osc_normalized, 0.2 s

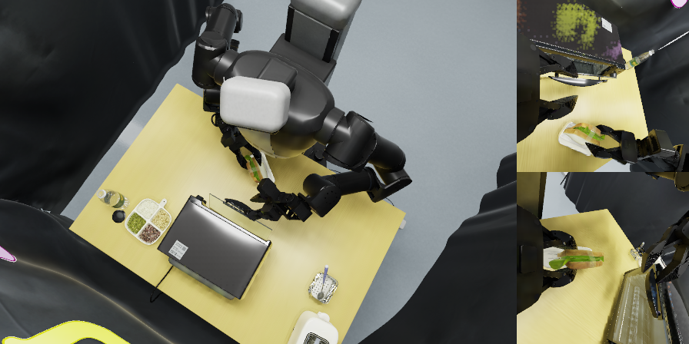R 81 -28 83, 26 76 -60, 76 -54 -35, 37. L 249 51 193, 22 -64 -74, -97 -4 -25, 44. Camera 400 187 1455, -22 -13 -97, -53 85 0

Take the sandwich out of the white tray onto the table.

[0.002, 0.000, -0.001, 0.000, 0.000, 0.000, 1.00, -0.017, 0.001, 0.060, 0.002, 0.041, -0.005, -0.07]
